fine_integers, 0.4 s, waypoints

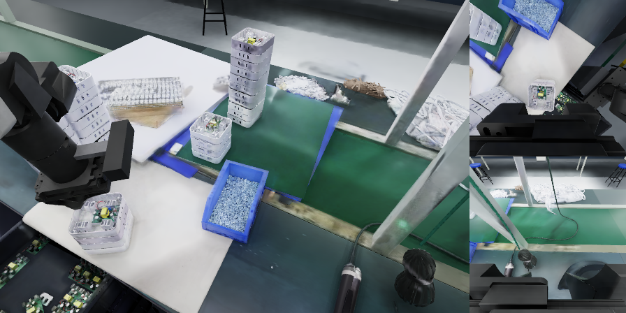R 343 -274 229, 75 2 -66, 2 -100 -1, 74. L 186 422 186, 16 -5 -99, -81 -58 -10, 22. Camera 82 59 585, 61 31 -73, 47 -88 2
34298,-27413,22877,-28521,-197,-12819,7400,18636,42242,18588,-27613,14185,-2553,2212

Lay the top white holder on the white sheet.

34297,-27413,22874,-28522,-197,-12818,7400,17189,42297,16450,-28116,15230,-1127,2037
